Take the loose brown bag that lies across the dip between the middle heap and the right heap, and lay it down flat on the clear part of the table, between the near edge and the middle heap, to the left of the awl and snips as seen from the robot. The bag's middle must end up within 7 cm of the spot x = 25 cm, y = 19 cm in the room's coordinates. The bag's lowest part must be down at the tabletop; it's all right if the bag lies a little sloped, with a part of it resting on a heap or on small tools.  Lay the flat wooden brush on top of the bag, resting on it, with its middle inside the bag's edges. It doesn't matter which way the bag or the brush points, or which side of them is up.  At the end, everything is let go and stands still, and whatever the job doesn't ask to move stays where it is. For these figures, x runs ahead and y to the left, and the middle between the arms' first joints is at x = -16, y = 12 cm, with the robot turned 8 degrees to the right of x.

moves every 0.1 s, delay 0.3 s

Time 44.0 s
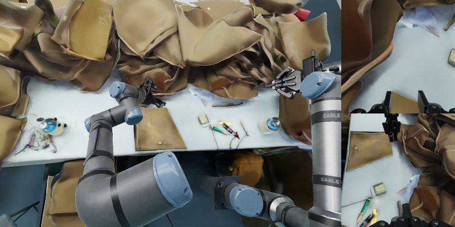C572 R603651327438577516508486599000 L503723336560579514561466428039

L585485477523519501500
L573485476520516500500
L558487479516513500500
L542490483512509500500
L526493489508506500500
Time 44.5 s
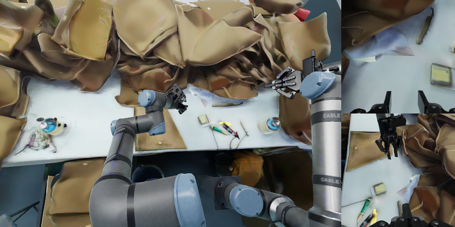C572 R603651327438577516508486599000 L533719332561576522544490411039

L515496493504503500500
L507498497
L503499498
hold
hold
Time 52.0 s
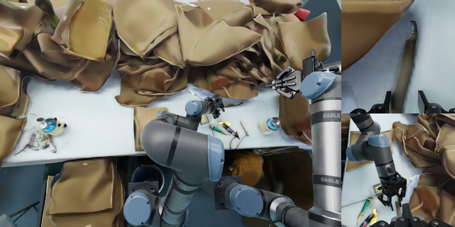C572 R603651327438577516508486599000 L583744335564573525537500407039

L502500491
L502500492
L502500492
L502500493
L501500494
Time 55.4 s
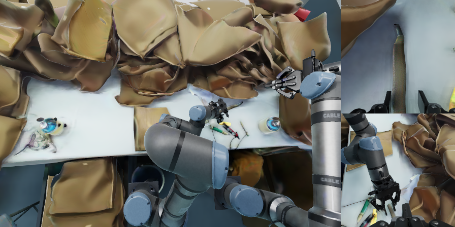C572 R603651327438577516508486599000 L589743329564573525535501406039

L516503507
L511503504
L507503503
L503503501499501500461
L502502501499501500461
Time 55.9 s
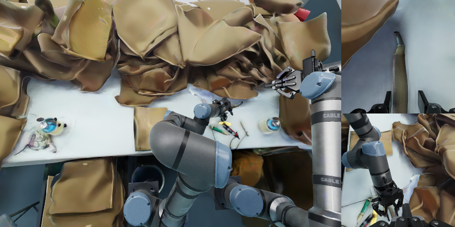C572 R603651327438577516508486599000 L595743332564573524535501406039

L501502500499501500461
hold
L500502500500500500472
L499502500500500500480
L499502500500500500480
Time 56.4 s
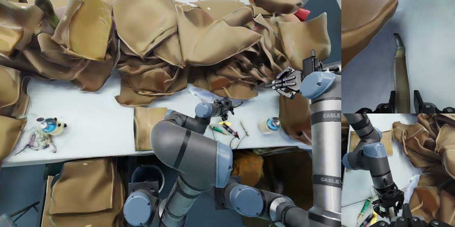C572 R603651327438577516508486599000 L596743332564573524534500406021

L499502500500500500480
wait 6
L498499499
L497496498
L494490496500502501490
L490485493500504501490
L486480490500510500490
L483477488500515500490
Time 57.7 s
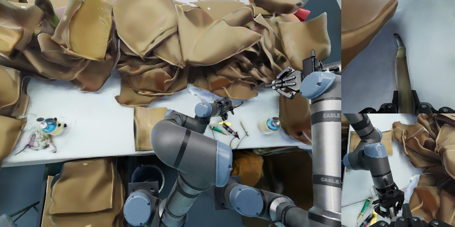C572 R603651327438577516508486599000 L595743332564573523534500406020

L482479487500517500490
L482481488500518500490
L487486491501513500490
L491490494501509499490
L495493496501505499490
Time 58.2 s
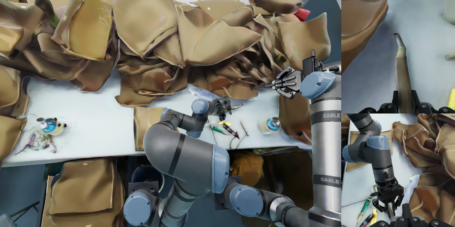C572 R603651327438577516508486599000 L591738329566573514521500402020

L498495498
L499497499
L499497499
L500498500
hold
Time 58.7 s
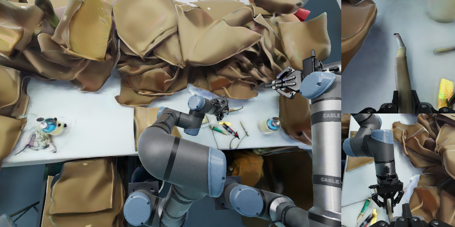C572 R603651327438577516508486599000 L589736327568573510514500401020

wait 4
L494500502500499501490
L479501507
L455501514500498503490
L426502519500497505490
L397502522500496506490
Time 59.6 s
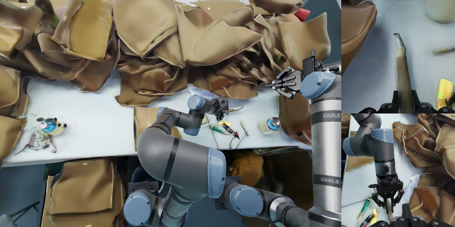C572 R603651327438577516508486599000 L588735327568573510514501401020

L372502519499495507490
L394502513499496505490
L382502505499496505490
L372501493498496504490
L397501492498496503490
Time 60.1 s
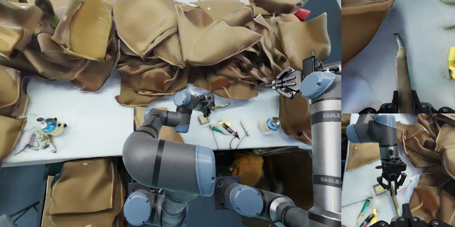C572 R603651327438577516508486599000 L561736334563576513518501402020

L387501481498496502490
L383501469498495501490
L377501456498495499490
L404501461499496499490
L410500453499496497490
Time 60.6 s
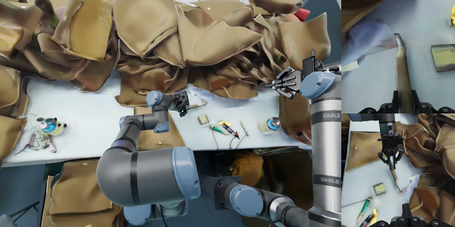C572 R603651327438577516508486599000 L527736332560579514522501402020

L420499447500496496490
L426499442501495495490
L435499441502495494490
L448498445502495494490
L461499454503496494490
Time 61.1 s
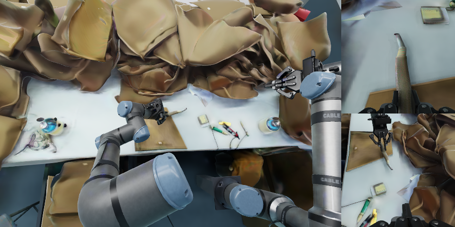C572 R603651327438577516508486599000 L497736319561578516526499404020

L474499466502497495490
L485499478502498497490
L492499487
L496500493
L499500497
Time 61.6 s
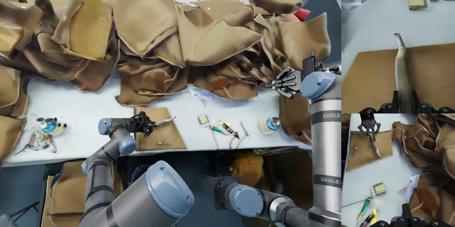C572 R603651327438577516508486599000 L484735305564574520530500405020

hold
hold
hold
hold
L499502499
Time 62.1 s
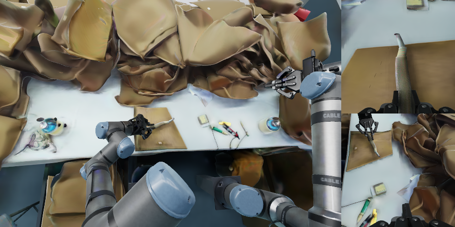C572 R603651327438577516508486599000 L483735303565573521531500405020

L497503499
L495506498
L494509498
L492511497
L492512497
L492511497
L493510498
L495507499
L497505499
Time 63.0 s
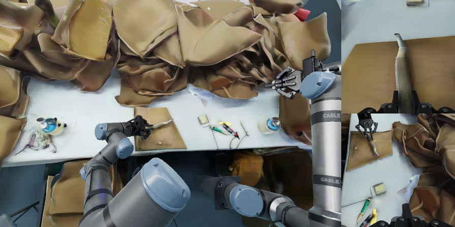C572 R603651327438577516508486599000 L481738302565573521531500405020

L498503500500500500516
L499502500500500500516
L499501500500500500516
L499501500499500500516
L499501500499500500514
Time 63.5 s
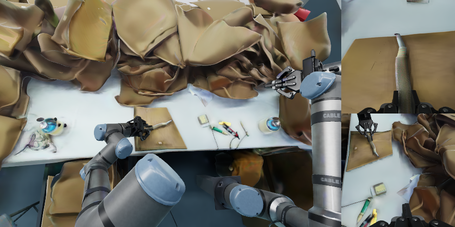C572 R603651327438577516508486599000 L480740302565573521531500405020

hold
hold
hold
hold
hold
